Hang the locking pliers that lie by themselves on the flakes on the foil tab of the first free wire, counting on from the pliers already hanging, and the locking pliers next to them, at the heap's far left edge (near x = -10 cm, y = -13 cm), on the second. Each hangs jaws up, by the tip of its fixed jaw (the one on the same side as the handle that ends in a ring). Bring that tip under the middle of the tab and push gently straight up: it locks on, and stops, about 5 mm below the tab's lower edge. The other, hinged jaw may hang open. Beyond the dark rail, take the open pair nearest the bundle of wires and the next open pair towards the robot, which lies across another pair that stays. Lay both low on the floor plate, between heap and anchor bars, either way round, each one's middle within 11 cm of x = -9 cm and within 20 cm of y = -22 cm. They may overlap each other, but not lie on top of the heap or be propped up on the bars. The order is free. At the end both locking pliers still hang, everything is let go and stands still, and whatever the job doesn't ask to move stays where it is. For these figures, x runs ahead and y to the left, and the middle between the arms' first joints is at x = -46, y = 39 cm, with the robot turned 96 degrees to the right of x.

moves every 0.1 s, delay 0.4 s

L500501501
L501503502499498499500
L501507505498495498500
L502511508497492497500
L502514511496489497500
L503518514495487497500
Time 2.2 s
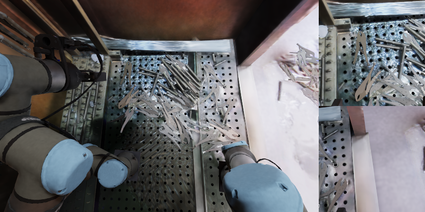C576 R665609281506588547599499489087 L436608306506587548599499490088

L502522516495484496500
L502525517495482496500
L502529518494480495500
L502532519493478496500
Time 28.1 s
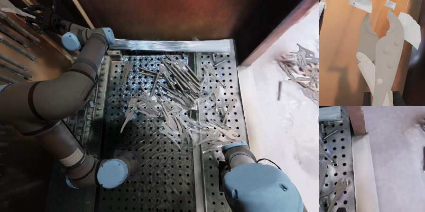C576 R665609281506588547599499489087 L331615396409462518531469590028

hold
L502500499
L510500498499499500500
L522500494498498501500
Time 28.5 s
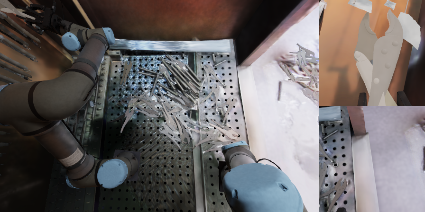C576 R665609281506588547599499489087 L331615396409462518531469590038

L533498491497496500500
L540499487496496499500
L544501484496496498500
L545503481495496498500
L543504480495497497500
L539504481495498496500
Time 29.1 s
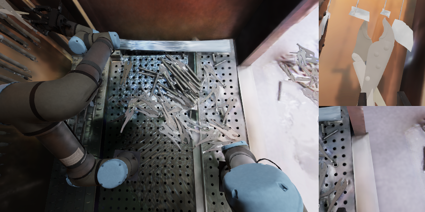C576 R665609281506588547599499489087 L339615393409462517528472592038

L533504482496499496500
L525504485497499497500
L516503490498500498500
L507500495
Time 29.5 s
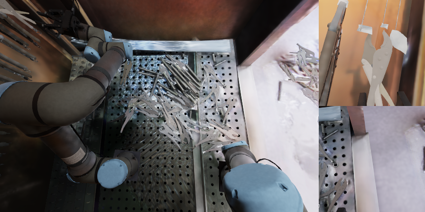C576 R665609281506588547599499489087 L357617386407467515523478595038

L501499498
hold
hold
hold
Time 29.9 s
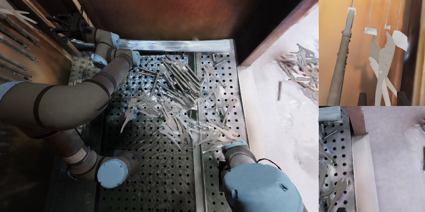C576 R665609281506588547599499489087 L364619382406470516522480595038

hold
hold
hold
hold
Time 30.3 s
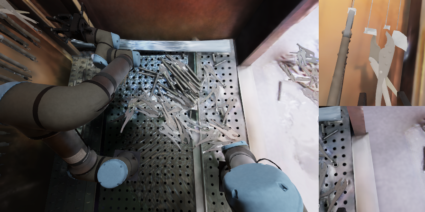C576 R665609281506588547599499489087 L364618382406470516522480595038

hold
L500499500500500500540
L500499500500500500540
L500499500500500500540
L500500500500500500526
L500500500500500500514
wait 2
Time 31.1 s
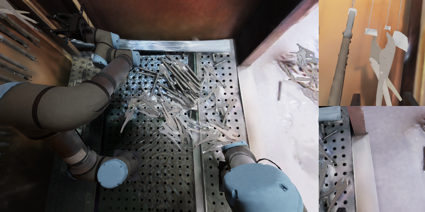C576 R665609281506588547599499489087 L364618382406470516522480595064

hold
L500502500499499499500
L499509499497499497500
L497519498495499494500
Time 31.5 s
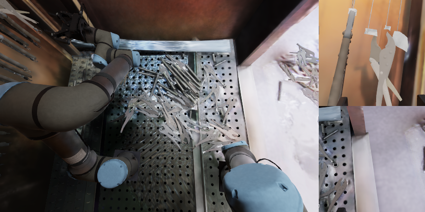C576 R665609281506588547599499489087 L364618382406470516522480595078

L496532498492499491500
L496541496490498488500
L497551496487498485500
L499561496484500482500
L502568496482502480500
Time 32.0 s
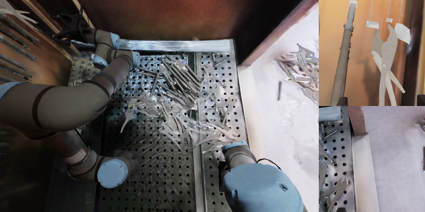C576 R665609281506588547599499489087 L362624381404477516520484597078

L507574496481504478500
L512577497480506477500
L519581499479509476500
L526582500478512476500
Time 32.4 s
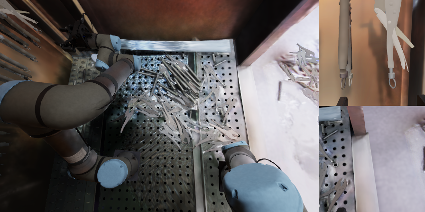C576 R665609281506588547599499489087 L361644379401501517517499599078

L533581501479515476500
L540578501479518476500
L546574501481521476500
L551569501482524477500
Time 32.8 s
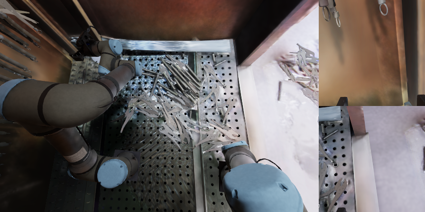C576 R665609281506588547599499489087 L367672378409534522529517594078

L555562500485525478500
L558554500487527480500
L559546499489527481500
L558539498491527483500
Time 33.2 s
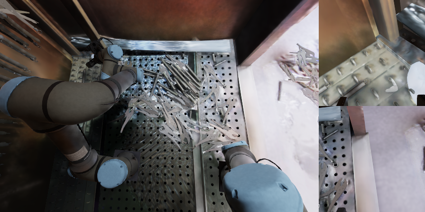C576 R665609281506588547599499489087 L383699378430565530558526577078

L556532496494526484500
L553526495496525486500
L548520495497523488500
L541514495498519491500
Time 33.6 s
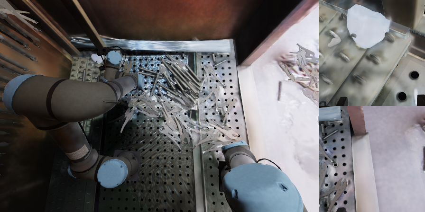C576 R665609281506588547599499489087 L404716378460584537585518549078

L533510495499516493500
L525507496499512494500
L516505497499508496500
L507503498500503498500
